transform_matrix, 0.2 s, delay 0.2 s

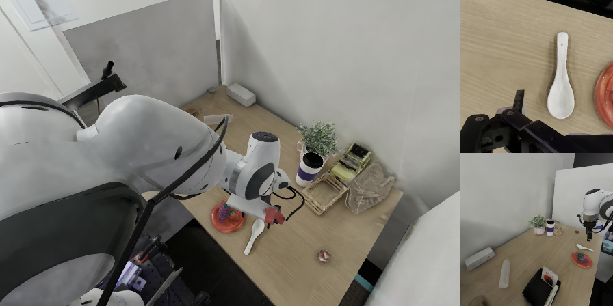R 477 -110 138, -19 -19 -96, -27 95 -14, 88. Camera 212 -241 868, 45 43 -78, 70 -72 0
matrix: -0.942 -0.273 -0.193 0.477 -0.237 0.952 -0.192 -0.110 0.236 -0.135 -0.962 0.138; gripper: 0.088

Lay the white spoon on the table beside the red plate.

done
